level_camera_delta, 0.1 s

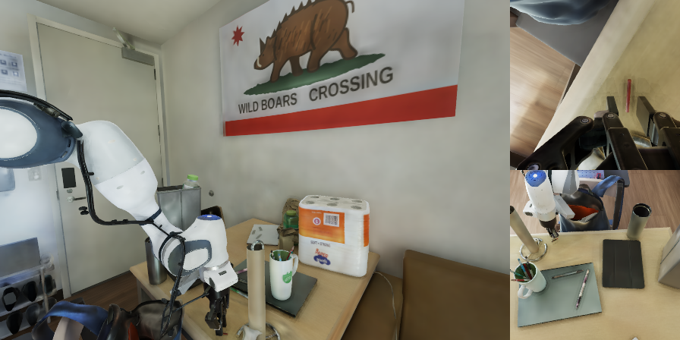R -113 539 567, 6 100 -1, 21 0 98, 26. Camera 568, 0 11 99, 100 2 0

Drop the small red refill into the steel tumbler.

R502510505500498499501
